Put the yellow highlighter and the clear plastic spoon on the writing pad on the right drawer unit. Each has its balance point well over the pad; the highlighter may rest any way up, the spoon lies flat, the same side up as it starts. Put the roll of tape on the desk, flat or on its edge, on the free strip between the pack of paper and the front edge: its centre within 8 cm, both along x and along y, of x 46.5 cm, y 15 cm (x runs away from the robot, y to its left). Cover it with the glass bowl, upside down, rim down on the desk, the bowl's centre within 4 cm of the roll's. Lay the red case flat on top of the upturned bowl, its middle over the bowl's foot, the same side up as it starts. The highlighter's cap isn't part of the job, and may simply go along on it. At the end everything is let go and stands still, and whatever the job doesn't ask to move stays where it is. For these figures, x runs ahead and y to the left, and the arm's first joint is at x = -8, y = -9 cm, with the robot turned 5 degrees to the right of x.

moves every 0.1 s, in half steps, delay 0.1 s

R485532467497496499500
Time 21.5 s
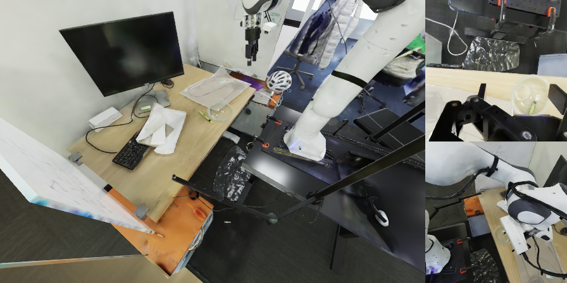C555 R555617464514595472454481413088e615517391

R468564435497492497500
R444594403497488499500
R426610386500486500500
R419614377503488501500
R420612375505488503500
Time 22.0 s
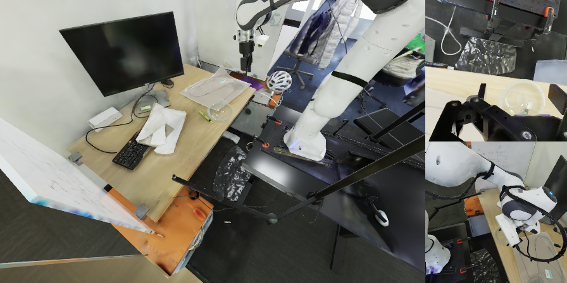C555 R548630451517594472460480410088e612517391

R425608375508488504500
R427606375508488506500
R430604374511488507500
R430602374511488507500
R434602370511488509500
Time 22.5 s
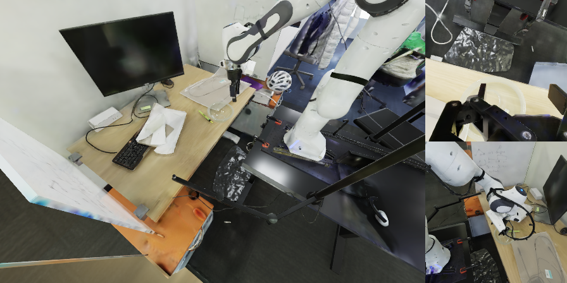C555 R533651427518596478471484406088e605518389

R433602368512488511500
R436600365513486513500
R437600363511486515500
R441598360510486518500
R441596360511486520500
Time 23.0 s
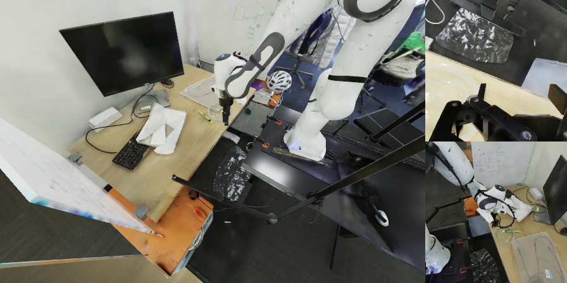C555 R521669401513599488484491402088e593521387

R442594357508488523500
R443592355506486523500
R445588354504486524500
R444588352500486525500
R442586351499486528500
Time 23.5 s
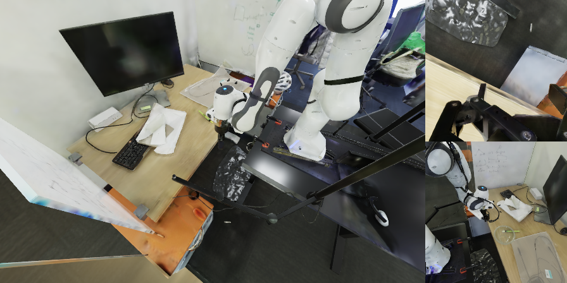C555 R511686373499600493496493400088e578529380

R437586348497484528500
R432590348497482530500
R427596349498482532500
R415602358501480535500
R404608363503478539500
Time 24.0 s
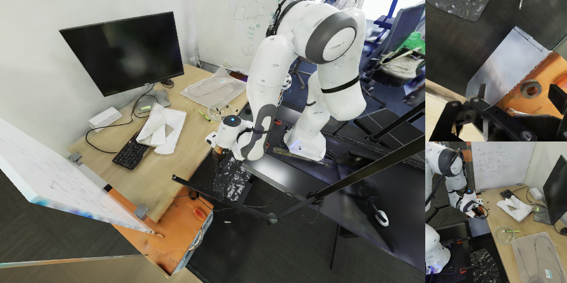C555 R502700343480598490511492401088e563542366

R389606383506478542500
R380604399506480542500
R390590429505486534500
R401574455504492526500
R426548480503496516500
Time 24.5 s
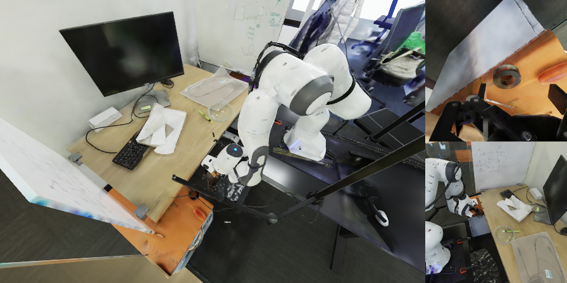C555 R487716322461591487524497403088e554564347

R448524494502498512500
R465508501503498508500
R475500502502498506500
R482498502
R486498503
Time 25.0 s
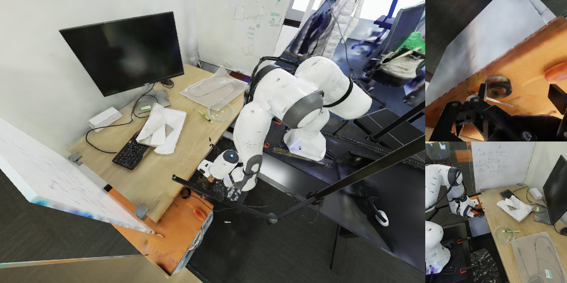C555 R481721320457589487525498403088e551572344

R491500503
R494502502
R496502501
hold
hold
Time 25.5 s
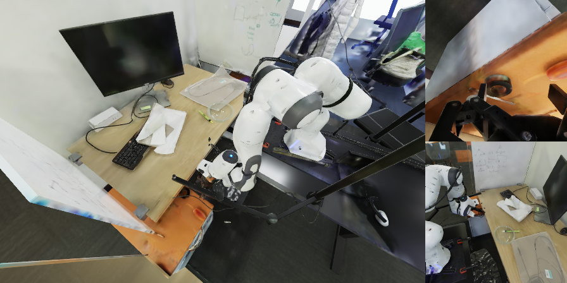C555 R480720321456589488526500403088e551573344

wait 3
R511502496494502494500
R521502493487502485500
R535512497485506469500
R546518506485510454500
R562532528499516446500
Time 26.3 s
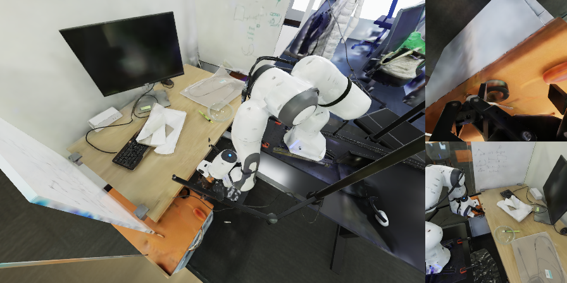C555 R482723320462591485525495403088e550573347

R575538542513520443500
R546534537523522469500
R511526528528524495500
R461516504522522522500
R428514486515520537500
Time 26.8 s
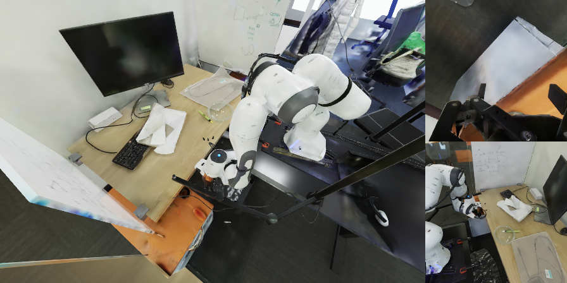C555 R488730329479598497513500401088e551573346

R403512475503516547500
R394512478497512549500
R399516483492508547500
R408516484491506541500
R418518481489506535500
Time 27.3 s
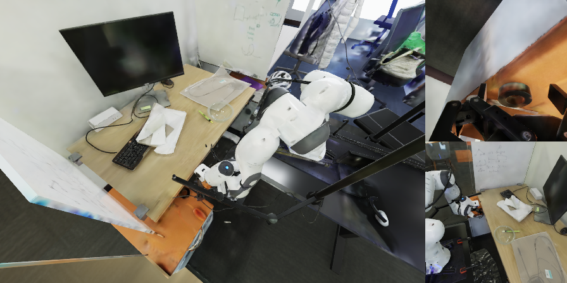C555 R472729324452588501507505400088e557585330

R423516477487504532500
R435530484490504520500
R448544494492504509500
R457538497493506504500
R462528500493506504500
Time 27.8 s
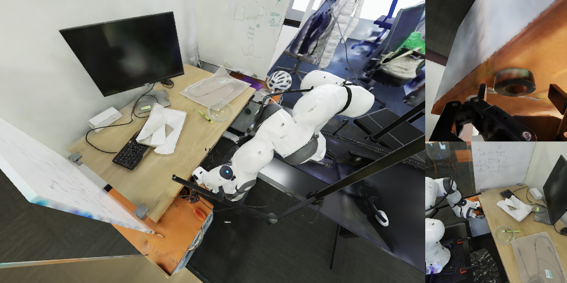C555 R461733321439579498507503400088e557598328

R473518501492506503500
R481512500494506500500
R488508502494506500500
R491506505493508498500
R494506506495508497460
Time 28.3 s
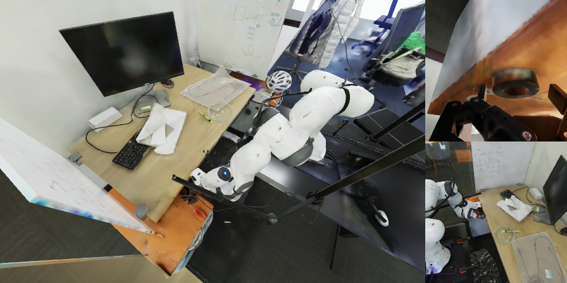C555 R458735320437578497507502400088e556603329

R496506508495506497460
R498506507497506497460
R499506504497504497460
R500502500499502496460
R502500499499500498460
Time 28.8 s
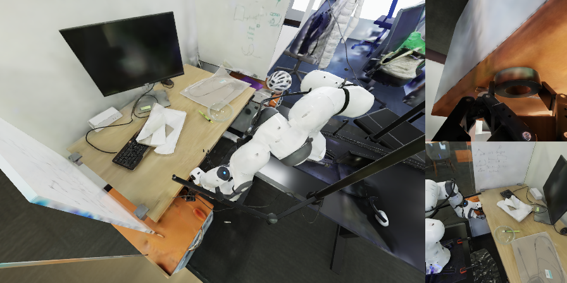C555 R457735321437577498504500400066e556604330

R511492501501500497460
R518484504
R541478503
R562470503
R561470501
R550472498
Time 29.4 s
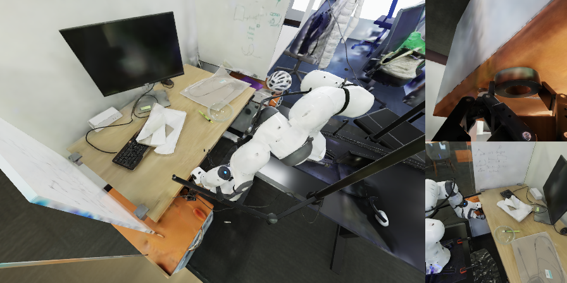C555 R459735322437578498504500400066e556603330

R535472499
R525472500
R522472501
R519474500
R520480502
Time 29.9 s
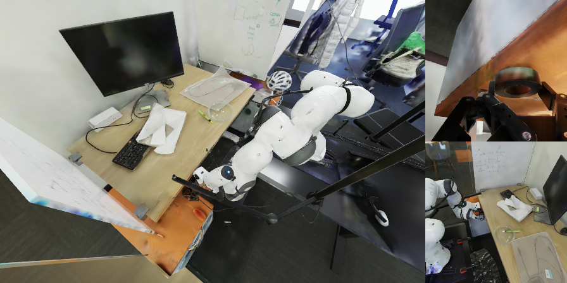C555 R462733322437578498504500400066e557600328

R518488504
R515496508
R509502508
R502504506
R497504503
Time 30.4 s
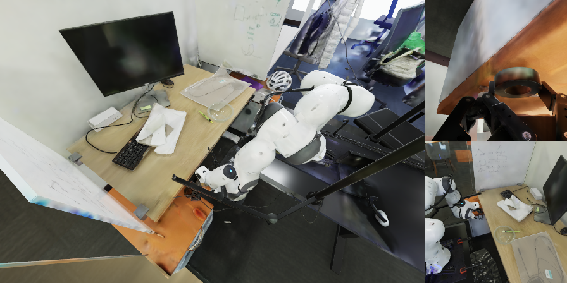C555 R465730322438578498503500400066e557596327

R496504499
R493502498
R493502498
R493502498
R493502498
R493502498
R495504497
R495504497
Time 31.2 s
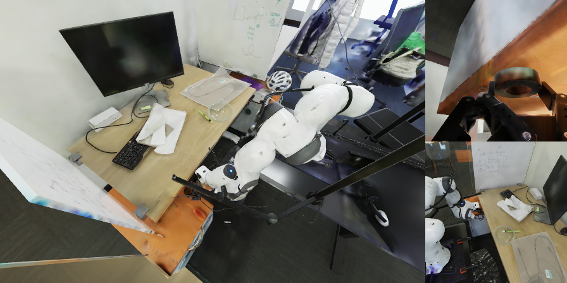C555 R465730322438578498504501400066e557596327

R496504499
R498506501
R498506501
R499506503
R499504503
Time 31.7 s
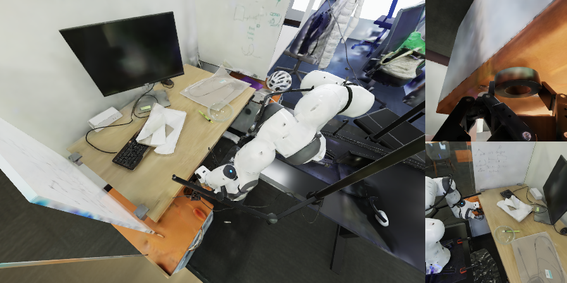C555 R464731322438578498504501400066e557596327

hold
hold
hold
hold
hold
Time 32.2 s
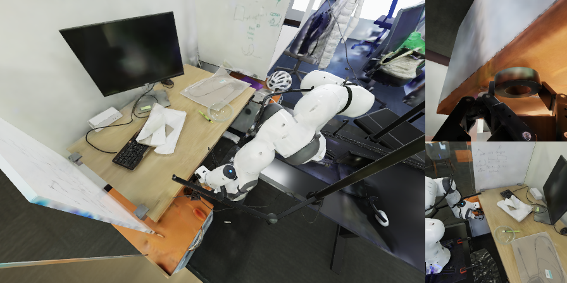C555 R464731322438578498504501400066e557596328

hold
R523472505499502492490
R546444510499508485490
R586420524500512475490
R623402535501516466490
R645380551501520466490
R656364562500522468490
R646352578499524477490
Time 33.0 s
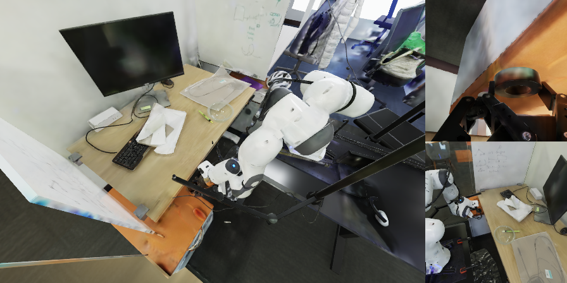C555 R473720326444583502496500400066e559580329

R633348589499526484490
R604356609497530491490
R575366625499534496490
R540392647501536502490e550398542
R513416660501538504490
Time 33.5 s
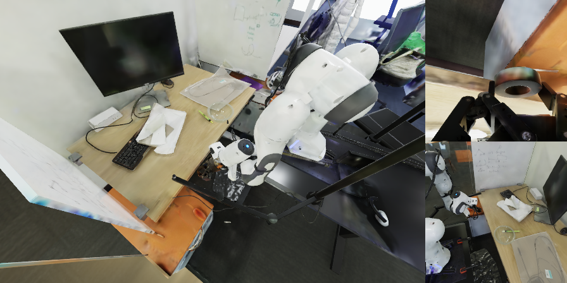C555 R486696343447584510479499402066e567555334

R491448668504540505490
R476470668502542506490
R466492665502544506490
R458508666502544506490
R454526652502540506490
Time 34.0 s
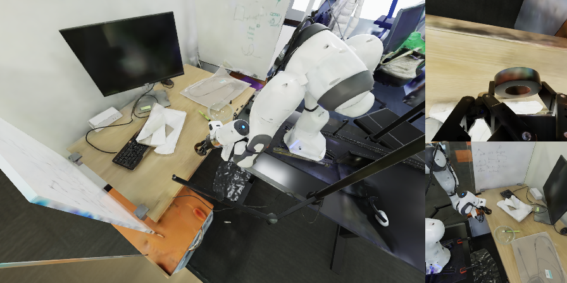C555 R480686374446580526458502409066e566551341

R454540640503538508490
R466554594502528506490
R476562554499522504490
R487554517497514503490
R491542499494510502490
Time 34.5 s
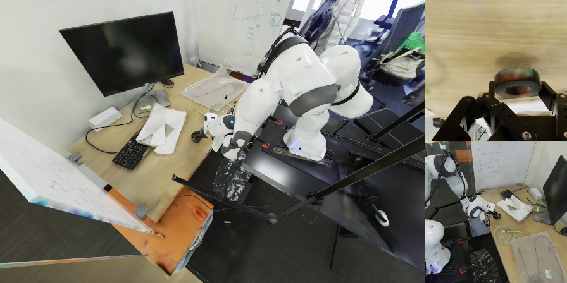C555 R474693396449578537444503417066e557559345

R496524493494508502490
R497510497495508504490e501510489
R499506498494508502490
R502504499496506501490
R504504501496506501490
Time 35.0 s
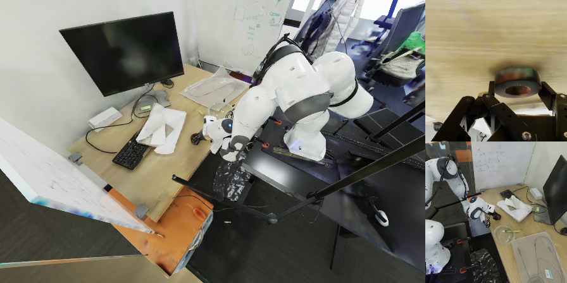C555 R473696396449578537443502418066e555564344

R504504501
R504504501
R504504501
R506504500
R508504499
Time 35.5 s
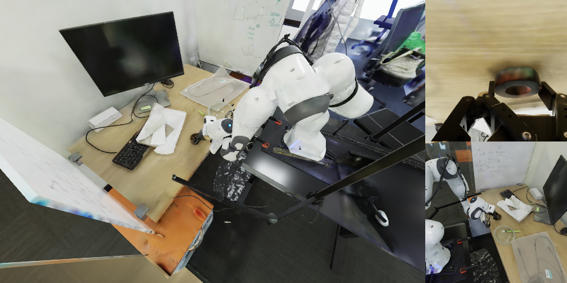C555 R472696396449577537441500419066e555564343

R508504499
R508504497
R508504497
R508504497499500496523
R508504497499500496523
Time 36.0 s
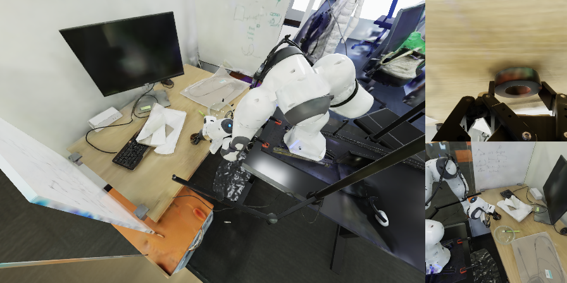C555 R472696396449577538441500419066e556564343

R508500497499500498523
R501490497500500500516
R500470494499500504507
R499452490
R501426483494498508500
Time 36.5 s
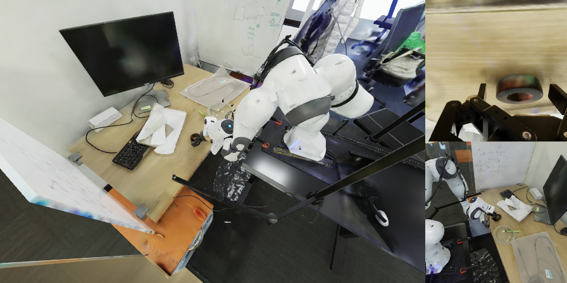C555 R475698395451579537441501420088e556563342

R502402474492498509500
R501394483479500507500e542386564
R501392496470500504500
R504408530461506490500
R506420561456512481500
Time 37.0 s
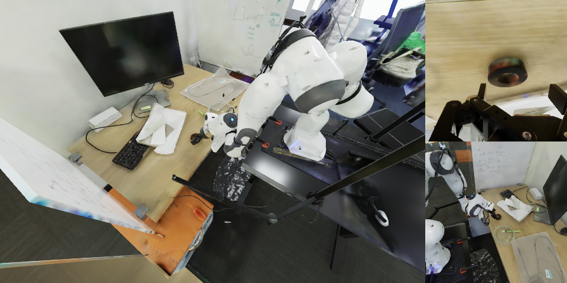C555 R475688392450581531441494420088e560553348

R504428568459514472492
R501432565463512466492
R499438549471508463488
R495444535477502461494
R497452535482500458488
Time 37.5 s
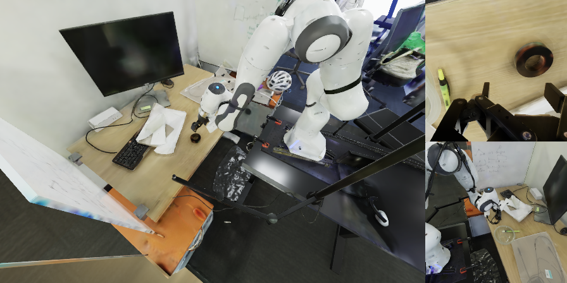C555 R480682405475596515430493429077e566538372

R501458540487498456493
R513464552500500449486
R524466566511502446491
R528470573526506445484
R528476573539508447491
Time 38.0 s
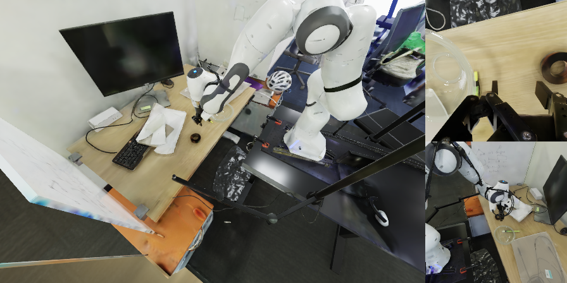C555 R489677412511599512429516432057e567536376

R516480560542506456488
R506482549541504465495
R487488532529502480495
R478492522516500492500
R472492516508500499500
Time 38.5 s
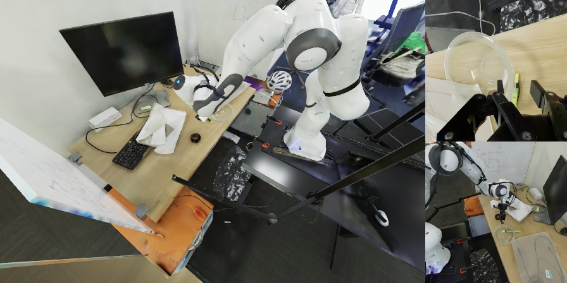C555 R498674421538587531435549441044e562541370

R473490513
R472488509
R470488506
R475492502
R484496501
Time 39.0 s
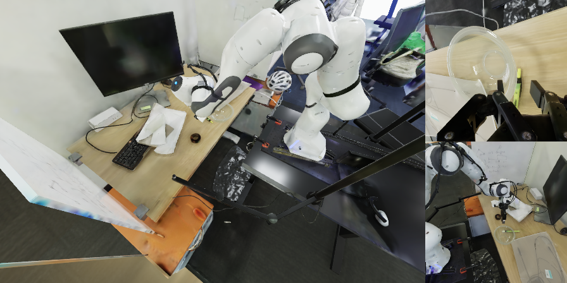C555 R495673423538586533435551443044e561543369

R494502500
R498504501
R502504499
hold
hold
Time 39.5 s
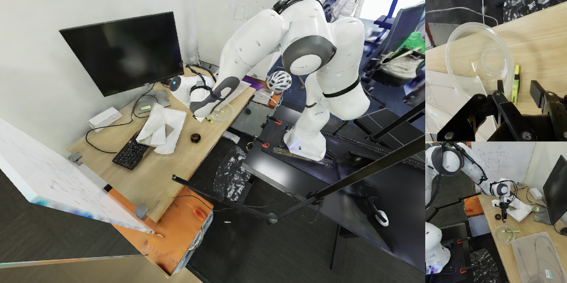C555 R494673423538586534435551443044e560544369

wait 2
R520532510
R539566523499500498500
R544582530
R540584531
R526566521497498505500
R514546510496498506500
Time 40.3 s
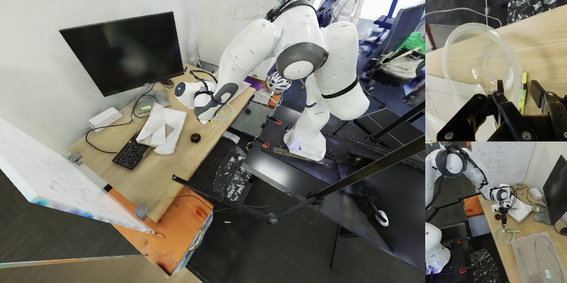C555 R500682427540585535436553444044e557547369

R504524501494498506500
R501512496494500506500
R500508494494498506500
R502506493494498506500
R502506493495498504460
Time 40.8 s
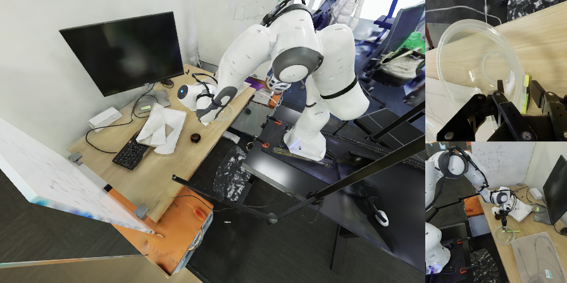C555 R500686429539585535436553444044e556549370

R504506492495498504460
R504504494495498504460
R504502494495500504469
R502492493497500503478
R495484491497500503487
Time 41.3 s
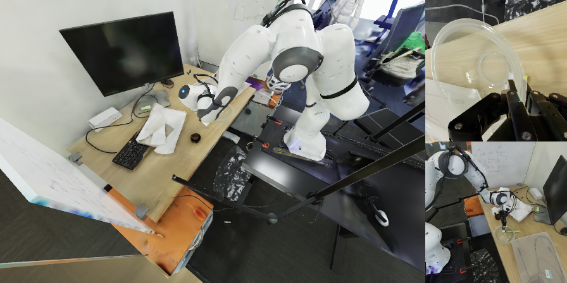C555 R500687429538586534435551443013e556549370

R495462491497500503487
R493438492499500503487
R501420497500500500490
R511408501501500496490
R518422504502500493490
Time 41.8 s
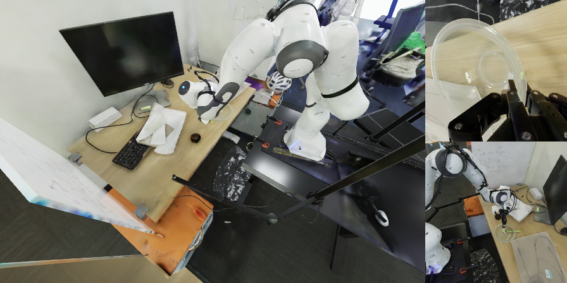C555 R498682427535588532434547442013e558546371

R518440504504500492490
R516460505506498492490
R515472506508498491490
R513476506508498491490
R511476507508498493490
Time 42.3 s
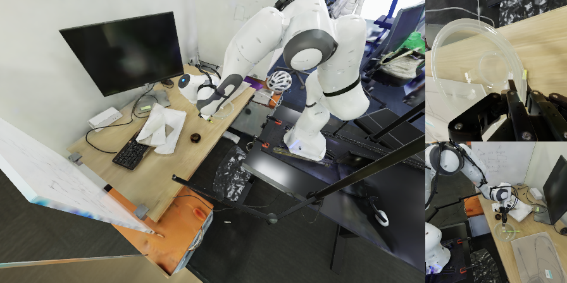C555 R500677427535589530434547441013e562541371

R506478506507500496490
R501482504
R499488503
R499494503
hold
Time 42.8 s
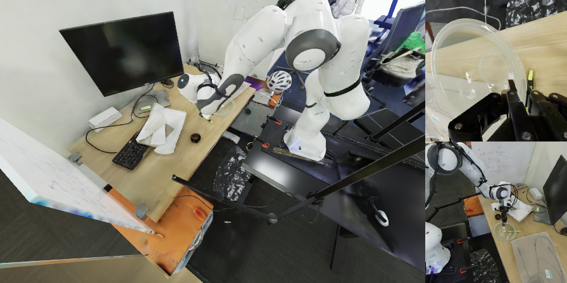C555 R501674428537587533436550442013e563541370

hold
R498504501
R497504499
R497504499
R497504499
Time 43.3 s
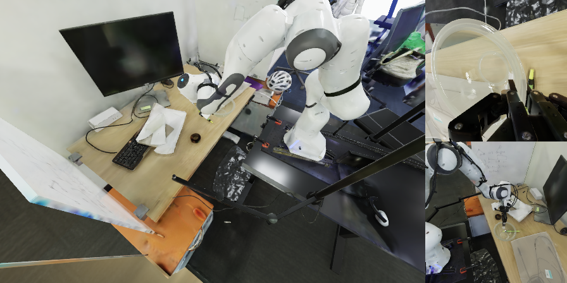C555 R501673428537587533435550443013e563540371

R497504499
R497504499
R497504499
R479482494487498513490
R459462491476496523490
R435440488461492540490
R422422486446486554490
R422410482438482561490
R433402476435478566490
R446406465437476563490
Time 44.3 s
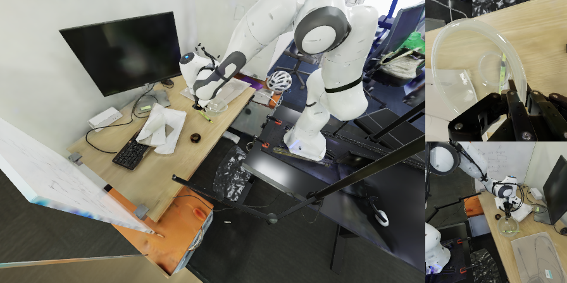C555 R488664426514598512429518432013e570534378

R454410458439476563490
R465422453440480560490
R471430451440484560490
R481442449437488559490
R489448447435490558490
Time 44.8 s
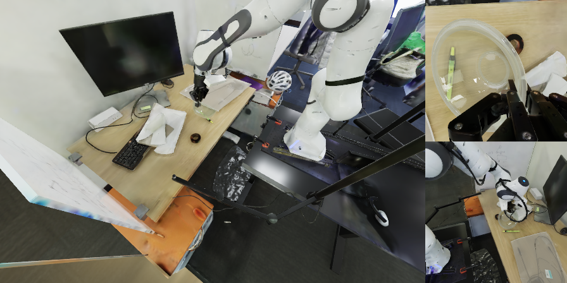C555 R479649416480593469440464429013e581527388

R491456448433496558490
R492464452433502558490
R491476454433510558490
R490488457433516558490
R488508458435522558490
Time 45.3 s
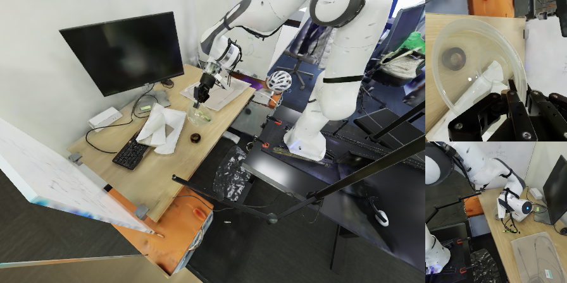C555 R477641403455558432462419456013e582527395

R487524460436526555490
R484542465441532556490
R482556470445536556490
R482576489460536549490e420604583
R482594504472534541490e424616582
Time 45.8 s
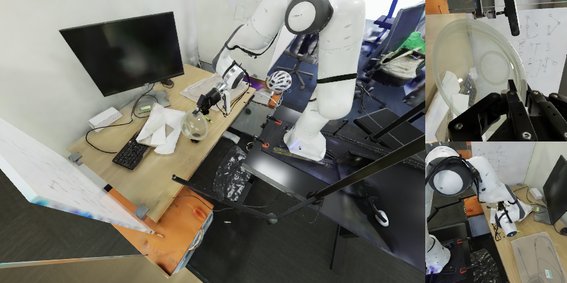C555 R476644392435508425491400498013e573537404

R484594520486528528490
R482586529496520518490
R480566530501514510490
R482548527502510506490
R484532522502510506490
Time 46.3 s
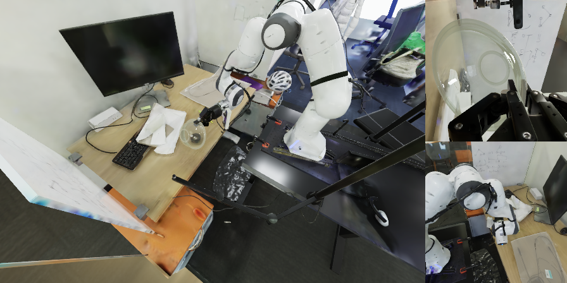C555 R475658391428492431504400507013e562552414

R488526521502510506490
R492522520501510504490
R494518519501510504490
R494516519501510504490
R496514518501510504490
